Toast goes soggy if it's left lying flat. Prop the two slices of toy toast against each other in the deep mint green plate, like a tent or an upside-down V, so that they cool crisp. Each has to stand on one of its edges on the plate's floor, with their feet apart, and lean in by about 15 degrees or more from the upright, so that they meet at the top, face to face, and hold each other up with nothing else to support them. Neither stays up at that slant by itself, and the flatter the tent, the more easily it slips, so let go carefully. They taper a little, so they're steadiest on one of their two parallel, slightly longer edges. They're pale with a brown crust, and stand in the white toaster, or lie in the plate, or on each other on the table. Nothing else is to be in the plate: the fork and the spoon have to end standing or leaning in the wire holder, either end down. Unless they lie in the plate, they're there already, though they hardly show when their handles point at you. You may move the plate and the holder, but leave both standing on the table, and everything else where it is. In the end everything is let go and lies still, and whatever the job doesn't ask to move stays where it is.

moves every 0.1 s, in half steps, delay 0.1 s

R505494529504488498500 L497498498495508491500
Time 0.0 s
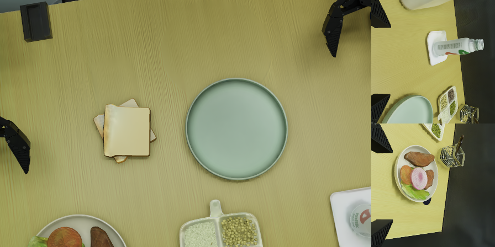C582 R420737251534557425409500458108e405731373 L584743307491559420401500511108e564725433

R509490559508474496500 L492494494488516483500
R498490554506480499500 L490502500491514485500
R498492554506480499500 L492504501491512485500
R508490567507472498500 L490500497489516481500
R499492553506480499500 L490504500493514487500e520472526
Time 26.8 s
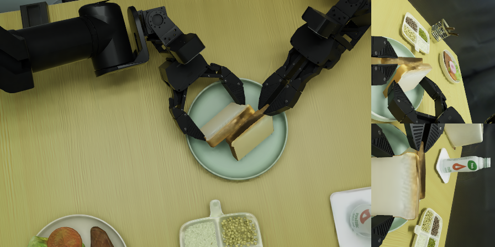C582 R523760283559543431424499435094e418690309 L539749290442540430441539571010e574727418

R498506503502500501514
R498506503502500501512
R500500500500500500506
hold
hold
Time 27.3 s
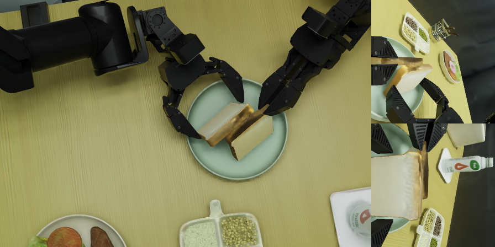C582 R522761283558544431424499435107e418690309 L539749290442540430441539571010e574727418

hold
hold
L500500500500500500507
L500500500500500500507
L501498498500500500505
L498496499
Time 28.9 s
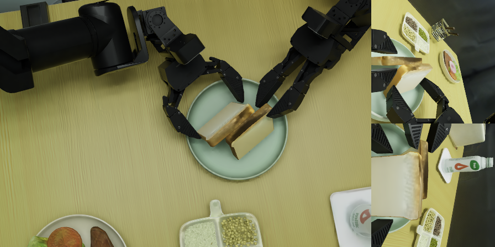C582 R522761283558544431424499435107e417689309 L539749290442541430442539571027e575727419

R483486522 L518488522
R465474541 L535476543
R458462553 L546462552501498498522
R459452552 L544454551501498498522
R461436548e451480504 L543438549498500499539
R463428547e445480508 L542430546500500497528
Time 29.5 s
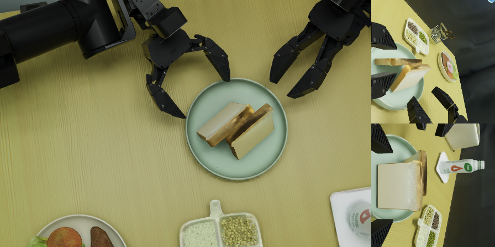C582 R514751294558544431424498435107e411686308 L547740300441540430441538571047e576722427

R479452527 L527456527500500497518
R495482509 L511484509500500497507
hold
hold
hold
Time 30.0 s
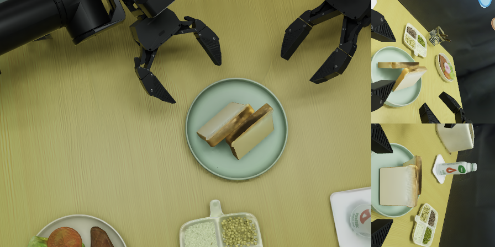C582 R510744298558544431424499435107e405684309 L552733304442541430442539571070e577720431

hold
hold
hold
hold
hold
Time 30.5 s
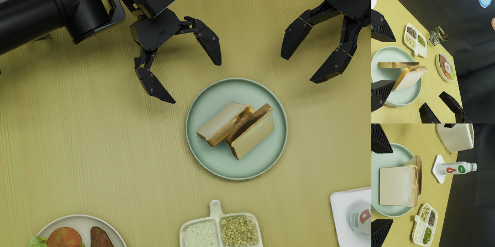C582 R510744298558544431424499435107e405683309 L552733305442541430442539571070e577720431

hold
hold
hold
hold
hold
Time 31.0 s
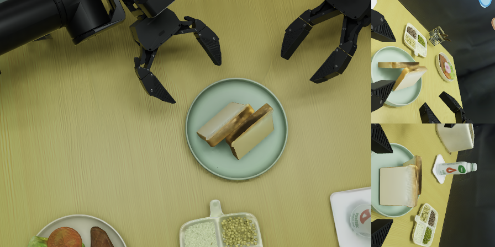C582 R510744298558544431424499435107e405683309 L552733305442541430442539571070e577720431

done
